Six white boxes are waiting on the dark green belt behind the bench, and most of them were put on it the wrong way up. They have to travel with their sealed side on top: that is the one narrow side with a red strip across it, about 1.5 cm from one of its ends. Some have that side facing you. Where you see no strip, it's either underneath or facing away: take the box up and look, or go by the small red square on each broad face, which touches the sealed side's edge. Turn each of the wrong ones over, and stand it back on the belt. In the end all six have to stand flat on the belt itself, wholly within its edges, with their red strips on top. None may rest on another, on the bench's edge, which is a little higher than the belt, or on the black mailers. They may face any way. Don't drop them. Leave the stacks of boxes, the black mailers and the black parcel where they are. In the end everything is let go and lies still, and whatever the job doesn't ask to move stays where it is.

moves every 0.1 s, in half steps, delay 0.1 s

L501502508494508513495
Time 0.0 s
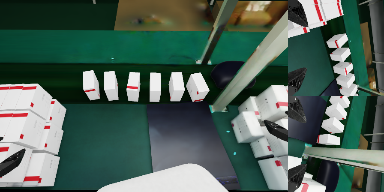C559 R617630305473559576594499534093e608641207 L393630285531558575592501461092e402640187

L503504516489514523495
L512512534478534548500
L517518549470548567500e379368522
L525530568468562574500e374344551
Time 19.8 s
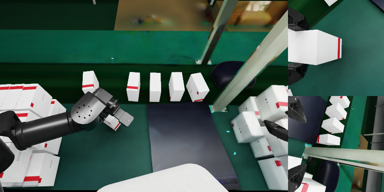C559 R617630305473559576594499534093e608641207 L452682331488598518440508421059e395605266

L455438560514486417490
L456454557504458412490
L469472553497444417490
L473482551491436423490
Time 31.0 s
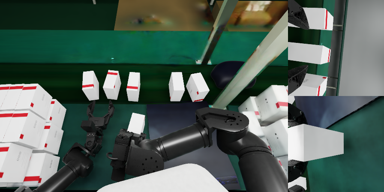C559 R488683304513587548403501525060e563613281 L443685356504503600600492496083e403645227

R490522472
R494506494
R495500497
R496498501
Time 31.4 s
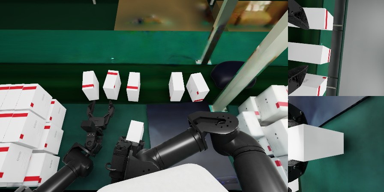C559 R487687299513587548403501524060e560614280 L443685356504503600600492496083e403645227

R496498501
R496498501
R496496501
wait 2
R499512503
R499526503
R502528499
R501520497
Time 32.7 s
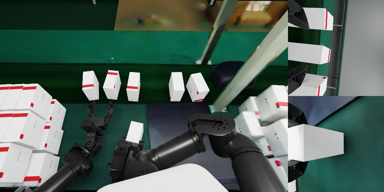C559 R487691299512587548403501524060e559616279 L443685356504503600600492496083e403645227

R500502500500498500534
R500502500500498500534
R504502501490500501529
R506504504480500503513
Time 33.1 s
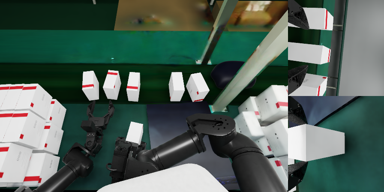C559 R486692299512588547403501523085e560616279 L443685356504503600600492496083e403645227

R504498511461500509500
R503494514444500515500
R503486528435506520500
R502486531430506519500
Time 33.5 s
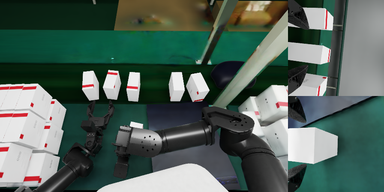C559 R487693298505599515402502520093e567613280 L443685356504503600600492496083e403645227

R505490532436508515500
R504496530443508513500
R500500519457504510500
R503504514468504506500
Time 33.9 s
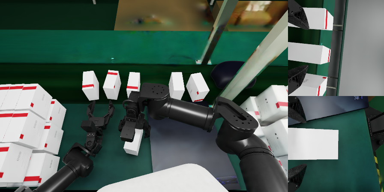C559 R487692302495596471402501521093e564612281 L443685356504503600600492496083e403645227

R499504504480504504500
R499502504489504504500
R499500498493500504500e489490504
Re495490504
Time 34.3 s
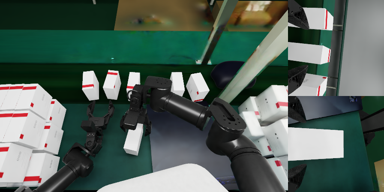C559 R487692303491591459403500523093e558613281 L443685356504503600600492496083e403645227

R503502503
hold
hold
hold
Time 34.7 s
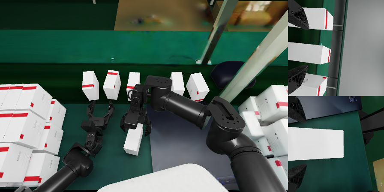C559 R488692303491591459403500523093e557612281 L443685356504503600600492496083e403645227

hold
R500498500500500500460
R500498500500500500460
R500498500500500500462
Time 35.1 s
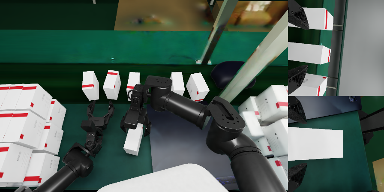C559 R488692303491591459403500523081e557612281 L443685356504503600600492496083e403645227

R500498500500500500478
R500486500499500498491
R500472500499500498491e510476509
R501440516508500499491e527454516
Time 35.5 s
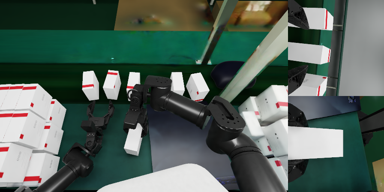C559 R488691303491590458403501523060e558610282 L443685356504503600600492496083e403645227

R509416533520498496490
R521416575546496487490
R528428609571494478490
R535446630583494476490
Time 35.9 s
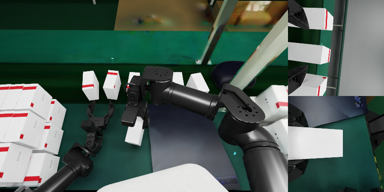C559 R491678314499598480403504523060e564600285 L443685356504503600600492496083e403645227

R537466629585494476490
R543486629583494476490
R543494627582494479490
R549508625580492486490e519538494
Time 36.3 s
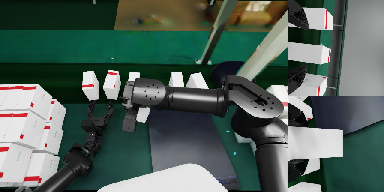C559 R499672342515591540403506523060e568591286 L443685356504503600600492496083e403645227

R551520620576488489490e521564489
R558554603565484493490
R560572596557480493490
R558580571537484496490
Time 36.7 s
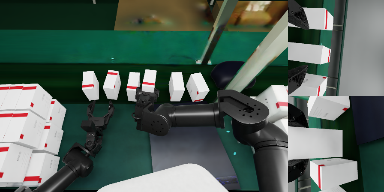C559 R508675367512556582401500514060e571601284 L443685356504503600600492496083e403645227

R548582547522488497490
R529556528512492498490e505556477
R518538515506494498490e506540481
R507512508
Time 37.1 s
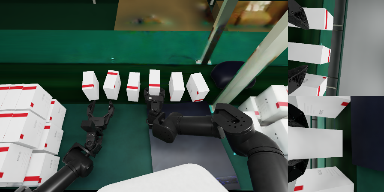C559 R515689376505543590400501505060e572613279 L443685356504503600600492496083e403645227

R504500505
R499494504
R499494504
R499494504
R499494504
R499496503
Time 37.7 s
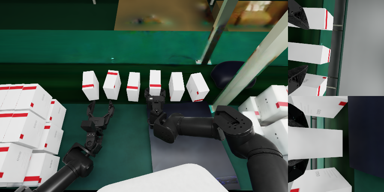C559 R516690377505543590400501505060e572615278 L443685356504503600600492496083e403645227

hold
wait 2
R500510500
R499520498498500501490
R499528496
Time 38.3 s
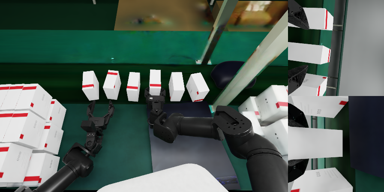C559 R516691377505542591400500505060e572616278 L443685356504503600600492496083e403645227

R499528496497500499490
R499520498
R499514498
R501508497
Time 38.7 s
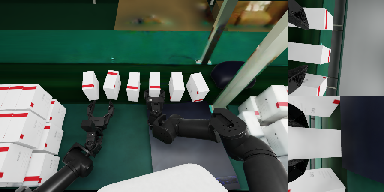C559 R516695377505543590400501505060e570618277 L443685356504503600600492496083e403645227

R501506497e504508494
hold
R504504499
R504502501
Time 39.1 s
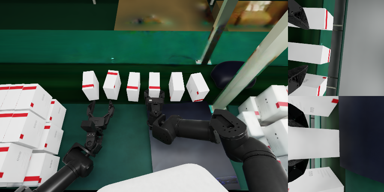C559 R515695376504543590400501504060e570619277 L443685356504503600600492496083e403645227

R504502499
R504502499
hold
hold
hold
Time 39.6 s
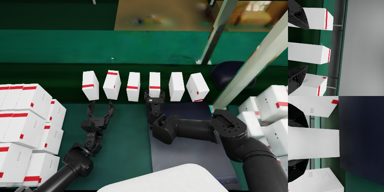C559 R516695377505543590400501505060e570619277 L443685356504503600600492496083e403645227

R499502498497500499530
R499500498498500501530
R498490482500500500525
R499484465500500500511
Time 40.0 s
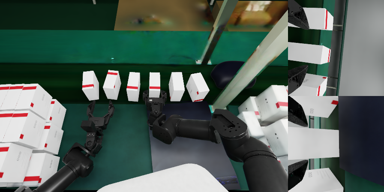C559 R516695376505544590400501505083e572618277 L443685356504503600600492496083e403645227

R495470423496498499500
R497454391494498500500
R541462402495496504500e597478476
R589480426498496507500e620484455
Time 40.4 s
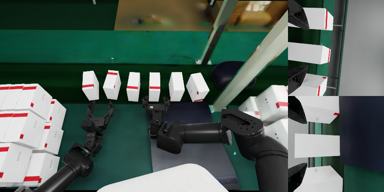C559 R517688360505545589400501505089e582614276 L443685356504503600600492496083e403645227

R637506469501500502500
R633520493503496501500
R618522524504498499500
R592522536503498497500
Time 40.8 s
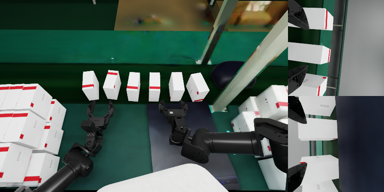C559 R541688356501544590400499502089e601611267 L443685356504503600600492496083e403645227

R549518538
R525516530e497512497
R501510515e495512497
R499506503
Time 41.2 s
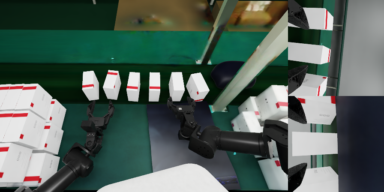C559 R550691363501542591400500502089e604611265 L443685356504503600600492496083e403645227

R497506497
R497504497
R497504499
R497504499
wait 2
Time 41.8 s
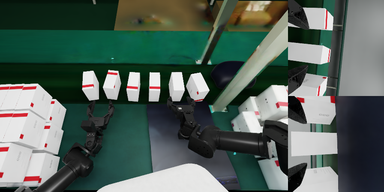C559 R550691363501543590400500502089e604612265 L443685356504503600600492496083e403645227

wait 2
R501508523
R501516546501500497500
R504514562
R503516565
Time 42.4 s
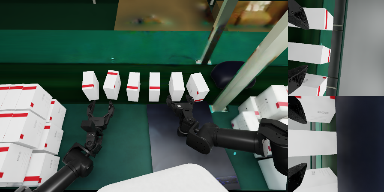C559 R550693369501542591400500501089e601613266 L443685356504503600600492496083e403645227

R506510549
R505506532
R503504514
R501500504
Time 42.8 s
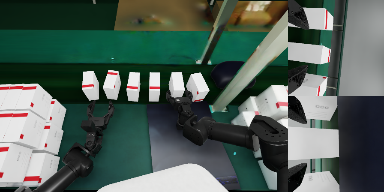C559 R550695377502542591400501501089e596615269 L443685356504503600600492496083e403645227

hold
hold
R500500500501500502461
R500500500501500502461
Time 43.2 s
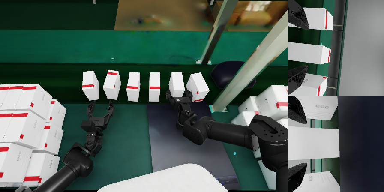C559 R550695377501542591400501501087e595615269 L443685356504503600600492496083e403645227

R502498499500500500466
R503498501500500500482
R503484501500500500491
R503472501498500501491
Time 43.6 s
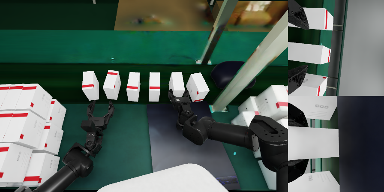C559 R550695377501542591400500501060e596615269 L443685356504503600600492496083e403645227

R497436497499502503491
R490404495499504504490
R460402463475530513490
R434416429452554520490
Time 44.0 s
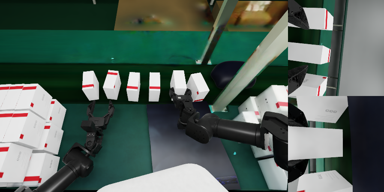C559 R552687373508549587400500509060e600608270 L443685356504503600600492496083e403645227

R392424410441550524490
R395438409435546526490
R404454408431540527490e439490533
R404462410431536532490e439498527
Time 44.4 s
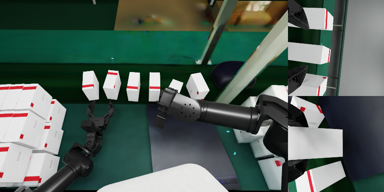C559 R536677352524585548411500546060e592600277 L443685356504503600600492496083e403645227

R398478412432526538490
R395486415435516539490
R393500422441504539490
R390508425446498539490
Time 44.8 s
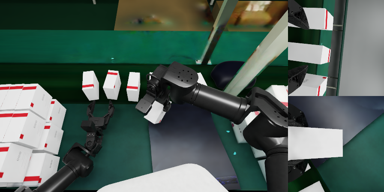C559 R516674333504600498419505558059e581602281 L443685356504503600600492496083e403645227

R392528429455494536490
R395540432462490532490e435532503
R413552441475490521490e441526499
R435556458487492511490
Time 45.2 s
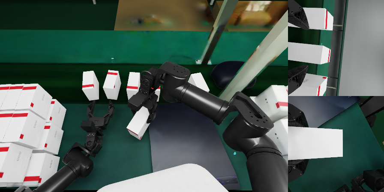C559 R494680318482593468415501552059e569608282 L443685356504503600600492496083e403645227

R461542471493494504490
R474528479497496503490
R487510492
R494504496
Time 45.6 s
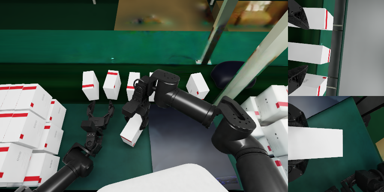C559 R487687313480591463413500549059e562612281 L443685356504503600600492496083e403645227

hold
hold
R497512499
R495524497498500501490
R499524496
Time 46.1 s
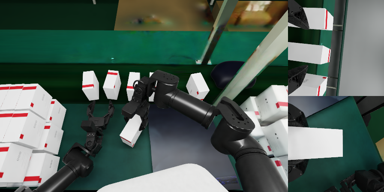C559 R486689313480591463412500548059e562612281 L443685356504503600600492496083e403645227

R499516498498500501490
R500508500
R497504499
hold
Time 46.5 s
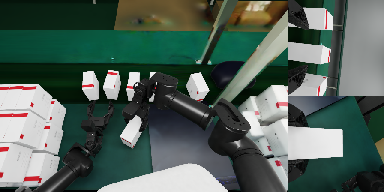C559 R486691312479590462412500548059e560614280 L443685356504503600600492496083e403645227

hold
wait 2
R499500498500500500534
R499500498500500500534
R499502498505500496529
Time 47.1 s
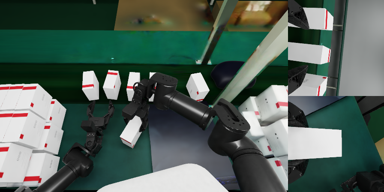C559 R486691312479590462412500548071e560614280 L443685356504503600600492496083e403645227

R501504497510500492513
R499502492527498485500
R497498492540498480500
R492494484549496475500
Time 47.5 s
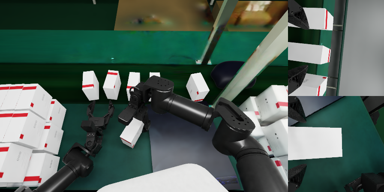C559 R486692312486596474413501550093e563613281 L443685356504503600600492496083e403645227

R493494485555496469500
R492496482550494473500
R491498480544494475500
R500502487530498482500
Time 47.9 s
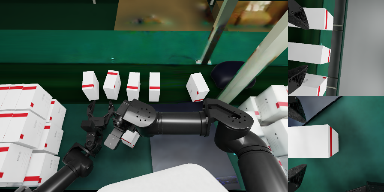C559 R485691311506599510413500550093e562610282 L443685356504503600600492496083e403645227

R496502487517496488500
R502500499509498495500
hold
R503498503
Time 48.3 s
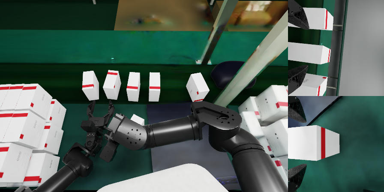C559 R484692309512597522412500548093e557609282 L443685356504503600600492496083e403645227

R503498503
R503498503
hold
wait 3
R500500500500500500460
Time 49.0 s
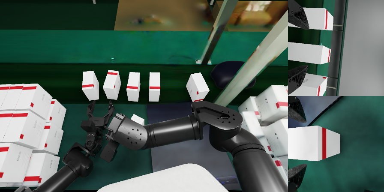C559 R484692309512597522412500548093e557609282 L443685356504503600600492496083e403645227

R500498500500500500460
R500498500500500500462
R500498500500502500478
R500486500501500497491
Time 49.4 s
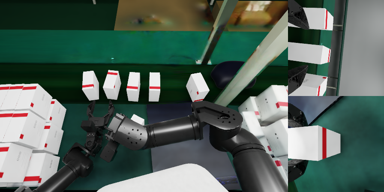C559 R484691310512597522412500548060e558609282 L443685356504503600600492496083e403645227

R499474498501500497491
R510442509496506508491
R524420521491514516490
R562420553484534533490
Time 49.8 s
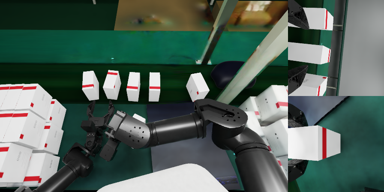C559 R487685310512597519414500551059e562607282 L443685356504503600600492496083e403645227

R586432566474546549490e649496473
R610454575475556557490e665518444
R611464572480556560490
R615480567484558560490
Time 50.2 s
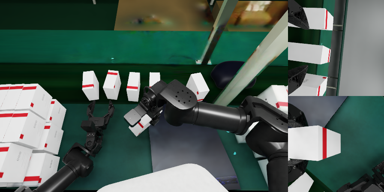C559 R504673322482598504437485576059e589607276 L443685356504503600600492496083e403645227

R619484572489560561490
R622492573493564561490
R625496576497566560490
R617504583504572562490e553546394
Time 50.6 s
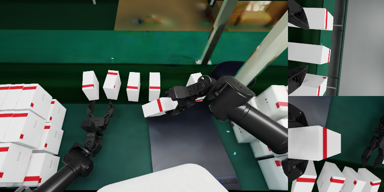C559 R527670337444582514484472595059e611614256 L443685356504503600600492496083e403645227

R611510591507578565490e528558402
R588526593510582566490
R573540598511584564490
R540558592512586559490
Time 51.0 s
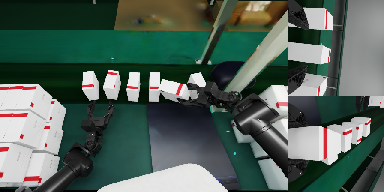C559 R547672357433549556550473583059e615625239 L443685356504503600600492496083e403645227

R524572589509588558490
R505574570505576545490
R503572560500566532490e372580503
R501544542499544517490e403550507
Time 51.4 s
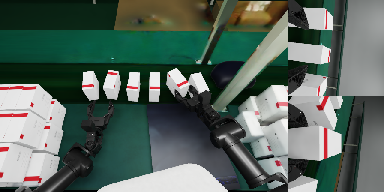C559 R552686374465526590592493538059e598643235 L443685356504503600600492496083e403645227

R498528524498526511490
R506508513499512504490
R501496508
R502488506
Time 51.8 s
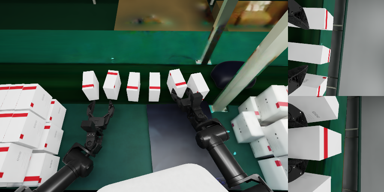C559 R552693378478526594597500523059e586649236 L443685356504503600600492496083e403645227

R500488506
R500488506
R500488506
R501492504
R501496502
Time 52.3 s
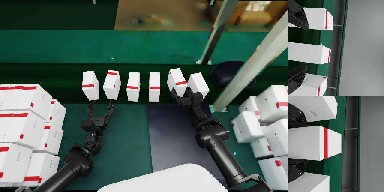C559 R552691379478525594597500522059e586649236 L443685356504503600600492496083e403645227

hold
hold
R500508500
R500518500
R499528496
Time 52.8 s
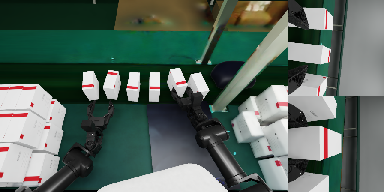C559 R552692379478525594597500522059e585649236 L443685356504503600600492496083e403645227

R497530497
R495522497
R495514497
R497506499
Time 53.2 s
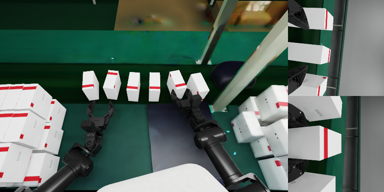C559 R552696378479525594598500522059e583650237 L443685356504503600600492496083e403645227

R497504499
hold
hold
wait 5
R499500498500500500530
